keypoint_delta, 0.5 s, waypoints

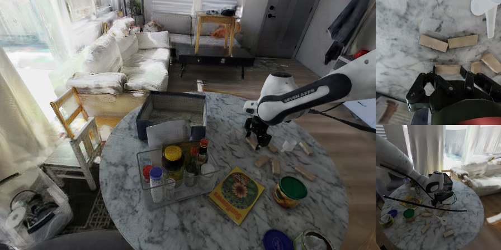R 345 580 615, 1 100 2, 37 1 -93, 75. Camera 600, 4 63 78, 100 -7 0

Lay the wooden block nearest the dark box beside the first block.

R621469364505501454495499540
